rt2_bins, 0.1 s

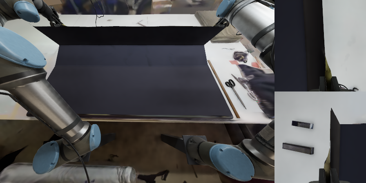R 875 -619 313, 53 -14 -83, -85 -5 -53, 9. L 870 633 318, 53 14 -83, 84 -3 54, 9. Camera 122 1 650, 43 2 -91, 2 -100 -1

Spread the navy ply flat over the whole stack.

0 122 128 150 127 127 128 255 123 128 150 128 127 128 255
